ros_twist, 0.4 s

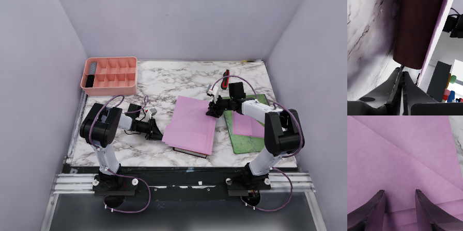R 352 -145 78, 32 74 -59, 91 -42 -3, 33. L 214 91 41, -4 -92 -40, 5 -40 91, 0. Camera -175 52 946, 49 -2 -87, -1 -100 1

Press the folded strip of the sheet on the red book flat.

right_twist: {linear: {x: 0.000, y: 0.000, z: 0.000}, angular: {x: 0.00, y: 0.00, z: 0.00}}
right_gripper: {position: 0.033}
left_twist: {linear: {x: 0.001, y: 0.000, z: 0.061}, angular: {x: 0.01, y: -0.02, z: -0.01}}
left_gripper: {position: 0.000}
